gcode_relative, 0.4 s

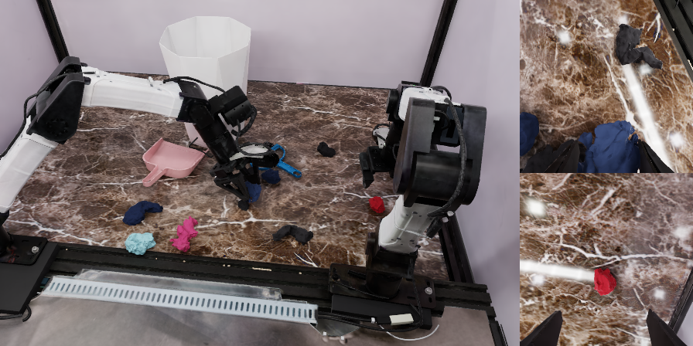R 224 -412 87, 16 3 -99, 16 -99 0, 78. L 198 -115 60, -23 -52 -82, -95 31 7, 51. Camera -486 -221 767, 72 9 -69, 12 -99 0

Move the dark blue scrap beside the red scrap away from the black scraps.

T1 G91 G1 X0.0 Y0.0 Z0.0 A0.0 B0.0 C0.0 S78.9
T2 G91 G1 X-4.7 Y57.8 Z5.4 A0.3 B0.1 C2.3 S43.5
